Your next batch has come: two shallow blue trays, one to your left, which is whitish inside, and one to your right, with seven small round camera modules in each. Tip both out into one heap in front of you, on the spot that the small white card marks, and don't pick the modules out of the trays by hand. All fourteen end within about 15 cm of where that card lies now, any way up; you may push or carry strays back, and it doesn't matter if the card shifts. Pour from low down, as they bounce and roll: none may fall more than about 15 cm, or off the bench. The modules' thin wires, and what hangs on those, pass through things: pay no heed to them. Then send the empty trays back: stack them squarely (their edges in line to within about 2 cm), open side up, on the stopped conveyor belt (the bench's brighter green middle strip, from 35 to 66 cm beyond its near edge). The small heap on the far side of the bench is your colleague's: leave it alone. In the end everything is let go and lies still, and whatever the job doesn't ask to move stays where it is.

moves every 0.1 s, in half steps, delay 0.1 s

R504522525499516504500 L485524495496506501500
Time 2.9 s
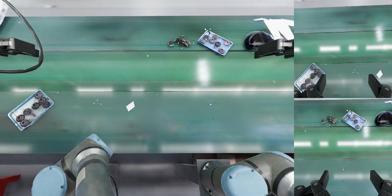C566 R595589326501589545600499501088 L407585323499588547600501499088

R507542551497532508500 L470548489493510502500
R513574588493554512489 L447584483488518504488
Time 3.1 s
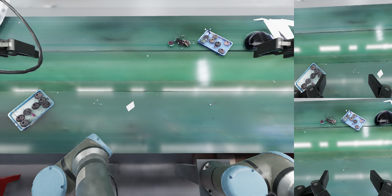C566 R595591328502590544600500495088 L406588323500589546600502497088

R515588605492566516489 L437602479485522505488
R517602617491574518483 L428616476481524506481
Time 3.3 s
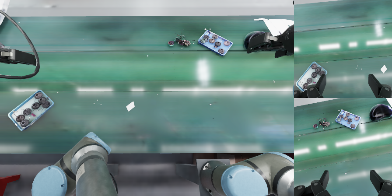C566 R596598337506591542597504478082 L401596321501590543600503491082

R517600617492574516493 L426616475481524506491
R517598617492574516487 L424616475481524506485
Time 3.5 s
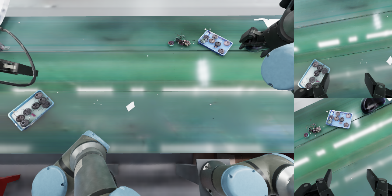C566 R598607347510592537589509455073 L394606319503593537598504483072

R517596619491576518493 L426616475483526507492
R517598617491576518487 L426618475481526506485
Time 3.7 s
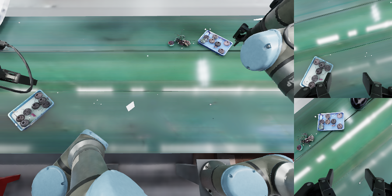C566 R600616358513594532575512435067 L387617316504595531597505475065

R515598618491574518493 L426618475481526506492
R515598618492574516487 L426618475481524506485
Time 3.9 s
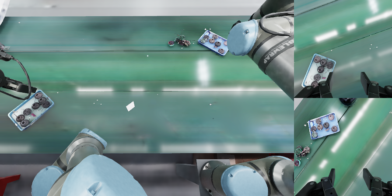C566 R601625369515595526556513418060 L380628314504597525594505466057

R515598618492574516493 L426616475483524507492
R517598617492574516487 L426616475483524507485
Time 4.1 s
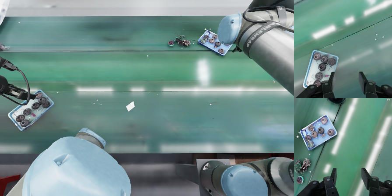C566 R602634380515597520534514407054 L373639312504598519591505459050

R517600617491574518492 L427616474481526506491
R516600616493574519486 L429616474481526506485
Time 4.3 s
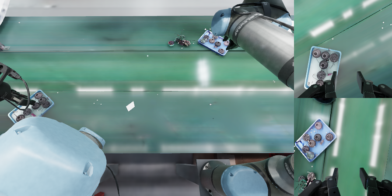C566 R604644391514598514510512401047 L366649310503599513587504451042

R515600618491574518493 L429614474481524506492
R515600618491574518487 L439596480485520505489
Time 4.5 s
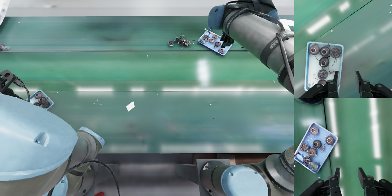C566 R605653402510599509486510402040 L360660307502600507583502444034

R515600618491574518494 L451578482488516504495
R512586596493562514489 L474542491493510502500
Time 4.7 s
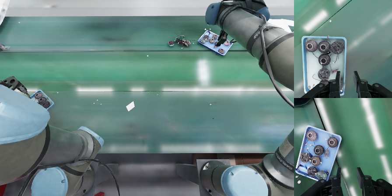C566 R606662413506600504462506408033 L354669306500600502579501439029

R510570578494550511500 L489518494
R506538543496528505500
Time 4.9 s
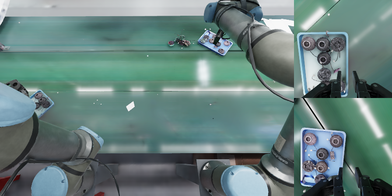C566 R607669422502600501445502417028 L352673305500600500577500436026

R502516518499512502500
hold
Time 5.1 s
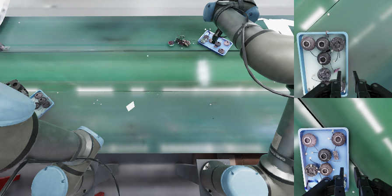C566 R608673426500600500438500422025 L352673305500600500577500436026

hold
hold
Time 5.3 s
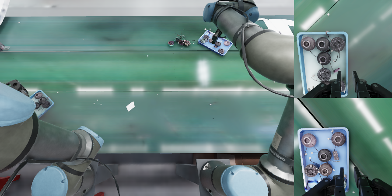C566 R608673426500600500438500422025 L352673305500600500577500436026

hold
R500528500 L499528496
R499556497 L499556491
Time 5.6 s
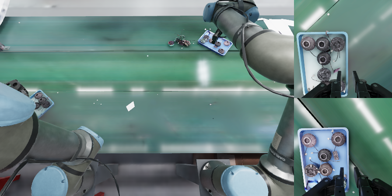C566 R608673426500600500438500422025 L352673305500600500577500436026

R497574497 L499574491
R497572497 L500568494
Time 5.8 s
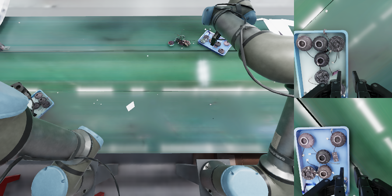C566 R608678426500600500438501422025 L352679304500600500577500436026

R498556499 L501552496
R498542499 L501538498
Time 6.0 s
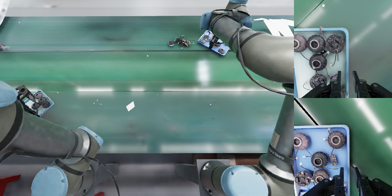C566 R608684425500600500438501422025 L352684303500600500577500436026

R498522499499500502474 L500518500500500500474
R499514497499500502474 L501510498500498500473
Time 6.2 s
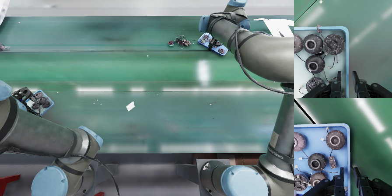C566 R608687425500600500438501422025 L352687303500600500577500436026

R499506497498498499475 L503502499500498500474
R503506499498500499490 L501502498500500500488
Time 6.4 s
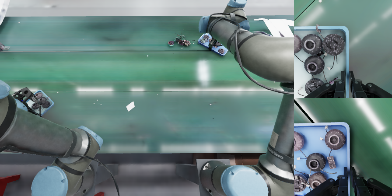C566 R607687425500600501438500422008 L352688303500600500577500436009

R503474499498500499494 L500470500500500500494
R500444500500500500494 L500438500500500500494
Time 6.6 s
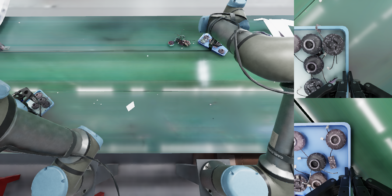C566 R607687425500600500438500422006 L352688303500600500577500436006

R500416500500500500494 L499414502502500501494
R501408503 L500416500
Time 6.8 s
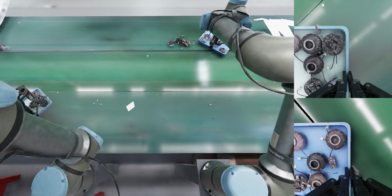C566 R608682425500600499438499422006 L352681303500600500577500436006

R499440502 L500448500
R501472503 L498476499
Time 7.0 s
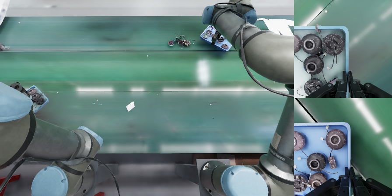C566 R607675425500600499438499422006 L352674303500600500577500436006

hold
hold
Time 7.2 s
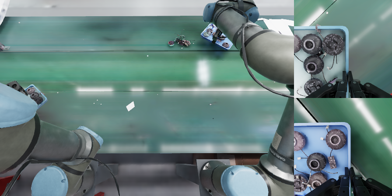C566 R607673425500600500438500422006 L352672303500600500577500436006

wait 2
R492498474500486500494 L532500499499498497494
R482496449500474500494 L566498498
R468494412500456500494 L617496495498496495494
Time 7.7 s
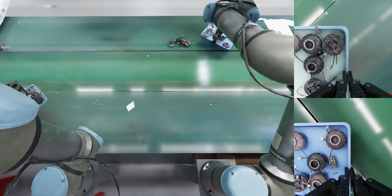C566 R607673423500600499441500419006 L355672303500600500577500437006

R460492398500448500494 L638494495498494495494
R459494385500440500494 L656494492496492494494
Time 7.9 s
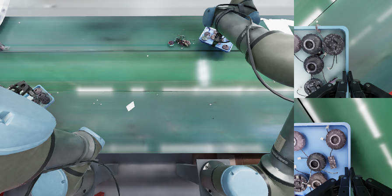C566 R604672415500600499453499412006 L366672302502600499578498438006

R460492388502440501494 L656496492496494494494
R461492390502440501494 L656496492496494494494
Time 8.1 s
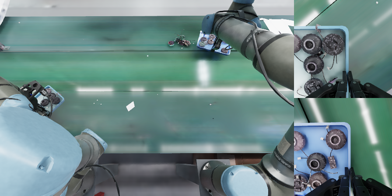C566 R601672404500600499471499404006 L380671302504600498580496440006

R461492395500440500494 L654496492496496494494
R461494401500440500494 L656494492496494494494
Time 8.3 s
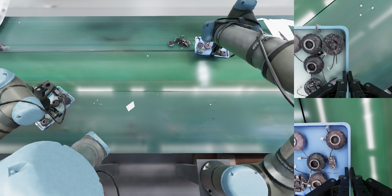C566 R597671394500600500490500401006 L394671301506600497581494441006

R461494401500440500494 L656496492496494494494
R460494405502440501494 L656496492496494494494
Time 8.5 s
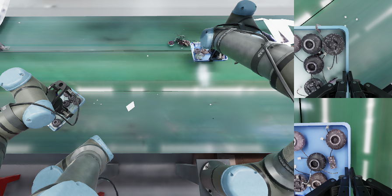C566 R594671385500600500509500400006 L408670301508600496581491443006

R459494407500440500494 L656496492496496494494
R459494413500440500494 L656496491496496494494
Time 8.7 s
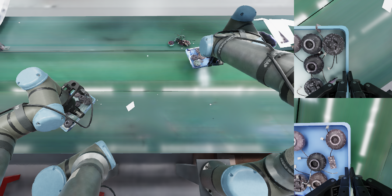C566 R590670376500600500528500404006 L423670300509599494582489444006

R458494415500440500494 L656494492496494494494
R457494419500440500494 L654494492496494494494
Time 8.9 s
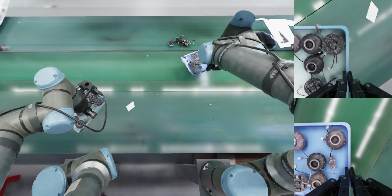C566 R587670368500600500546500411006 L437669299511599493583487446006

R455494420500440500494 L653494494496494494494
R451496423500440500494 L653496494498494495494
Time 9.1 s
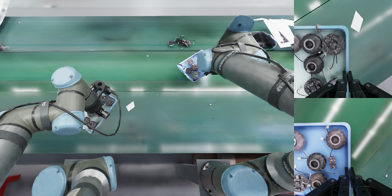C566 R583669360500600500562500422006 L452669299513599492584484448006

R451496425500440500494 L655496494496494494494
R458496440500450500494 L655494494496494494494
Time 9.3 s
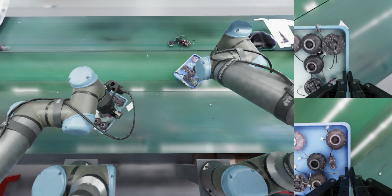C566 R578669353500600500576500435006 L466668298515598492585483450006

R464496451500460500494 L655494494496494494494
R480500474500480500494 L654496492498494495494
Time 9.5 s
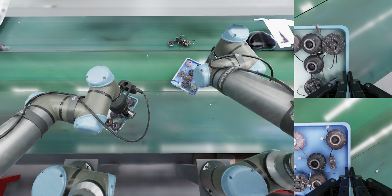C566 R575668348500600500585500448006 L480667298517598490585480452006

R491500488500492500494 L654496492496494494494
L622516493488496481494
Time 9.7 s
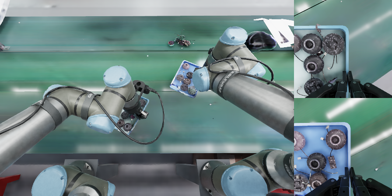C566 R573668345500600500589500453006 L494667297519598490586478453006

L587538495481498465494
L532522501478498456494
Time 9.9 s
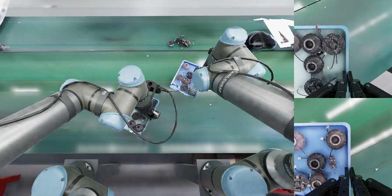C566 R573668345500600500588500453006 L506668297526596486585471455006

L504488506476500455494
L476452513475500451494
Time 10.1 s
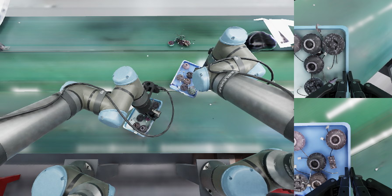C566 R573668345500600500588500453006 L508670297540589479579455459006

L469442514473500446494
L458438521472498443494
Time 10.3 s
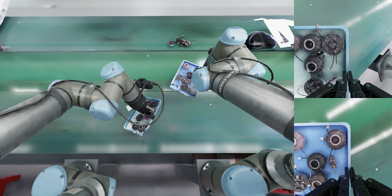C566 R573668345500600500588500453006 L506666298553580472571440463006

L455442524472500443494
L449450529472500443494
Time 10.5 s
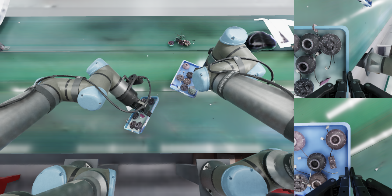C566 R573668345500600500589500453006 L502660299567566465558425470006

L447454530472500443494
L442464530471500445494
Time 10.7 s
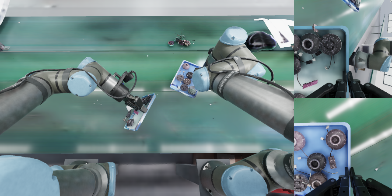C566 R573668345500600500589500453006 L498655302577549460543413477006

L442472532471500445494
L447482528475500453494
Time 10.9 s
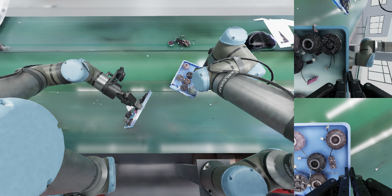C566 R573668345500600500589500453006 L492652305585530456527405486006

L453488525479500458494
L459494519481500465494
